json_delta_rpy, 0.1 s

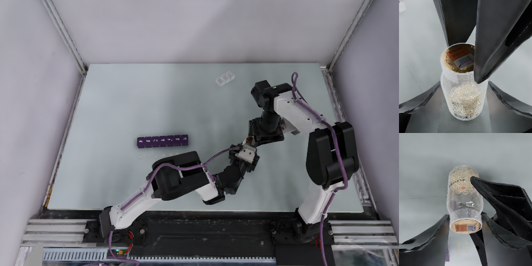R 304 -166 93, -3 -3 -100, -99 -13 3, 39. L 298 -152 49, 89 -45 2, -45 -90 -1, 50. Camera -177 14 963, 51 2 -86, 1 -100 -1

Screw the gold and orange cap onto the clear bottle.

{"right": {"grip": 0.42}, "left": {"grip": 0.11}}
